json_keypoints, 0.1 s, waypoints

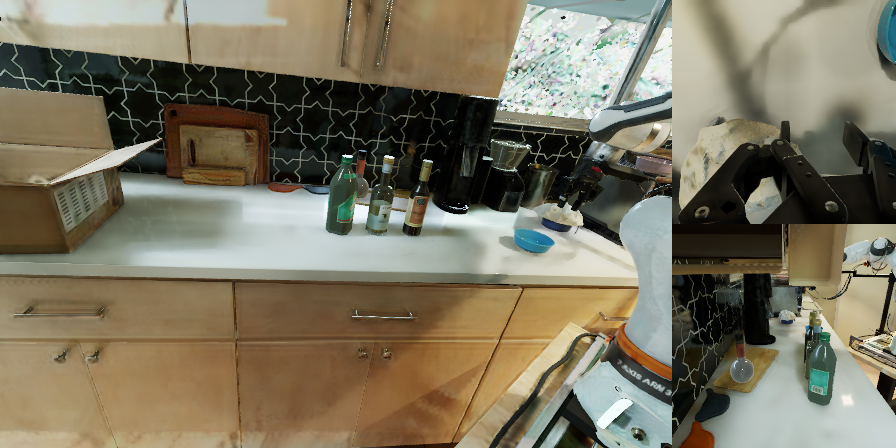R 333 -587 121, 11 10 -99, 54 83 14, 53. Camera 51 663 445, 69 -57 -44, -59 -80 10
{"arm": {"points": [320.1, -599.4, 239.3, 313.1, -617.2, 115.4, 352.8, -557.0, 125.9]}}

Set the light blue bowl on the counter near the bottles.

{"arm": {"points": [299.3, -556.2, 232.0, 294.5, -570.1, 108.1, 334.5, -515.6, 119.3]}}
